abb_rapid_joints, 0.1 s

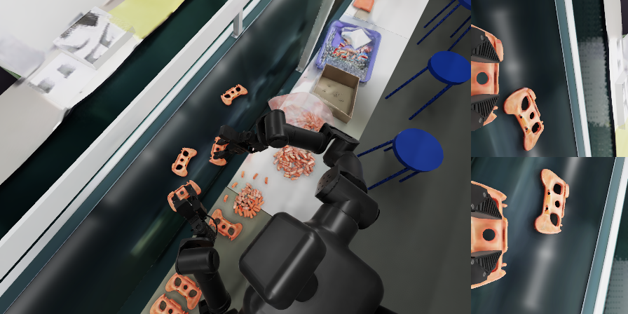R joints -9 -49 8 -125 -67 67 -14, 479 -214 70, 57 31 -76, 48 -88 0, 43. L joints 3 9 -23 -136 30 66 38, 457 41 81, 81 -13 -58, -16 -99 -1, 42. Camera 164 23 1018, 22 -26 -94, -75 -66 0
T_ROB_R: MoveAbsJ [-8.6,-48.9,8.4,-125.1,-67.1,67.2,-14.5], vmax, fine, tool0;
T_ROB_R: g_MoveTo 42.9;
T_ROB_L: MoveAbsJ [3.2,8.6,-23.1,-135.9,29.6,66.4,38.2], vmax, fine, tool0;
T_ROB_L: g_MoveTo 42.3;

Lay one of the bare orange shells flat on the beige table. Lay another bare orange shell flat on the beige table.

T_ROB_R: g_MoveTo 28.0;
T_ROB_L: MoveAbsJ [3.4,3.2,-28.4,-130.9,29.6,60.4,50.9], vmax, fine, tool0;
T_ROB_L: g_MoveTo 27.7;
